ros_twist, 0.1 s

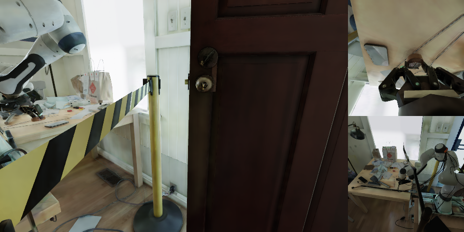R 284 520 41, 44 19 -88, -41 91 -1, 53. Camera -12 -705 325, 77 57 -28, 59 -81 -1

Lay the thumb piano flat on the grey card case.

twist: {linear: {x: 0.059, y: -0.138, z: 0.002}, angular: {x: 0.00, y: 0.00, z: 0.00}}
gripper: {position: 0.013}
